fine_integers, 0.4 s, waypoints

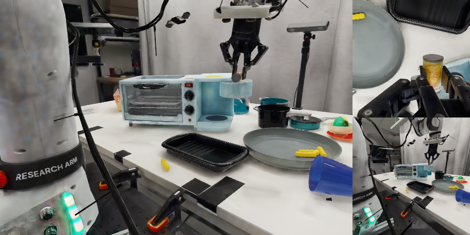R 523 -45 227, -1 13 -99, -22 97 13, 25. Camera -76 -405 286, 66 70 -26, 72 -69 -4
52319,-4521,22680,-3519,31065,2053,2528

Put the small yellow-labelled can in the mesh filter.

62421,730,23990,-2180,31398,3064,0
